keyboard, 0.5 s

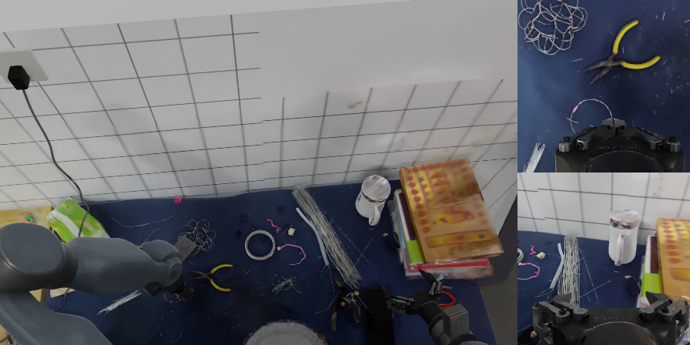R 334 1160 326, -27 56 78, 94 0 33, 103. L -232 1229 294, 1 100 0, 81 0 -59, 2. Camera 1287, -2 88 48, 100 2 0

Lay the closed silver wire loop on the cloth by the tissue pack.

L> a66 w32 x2
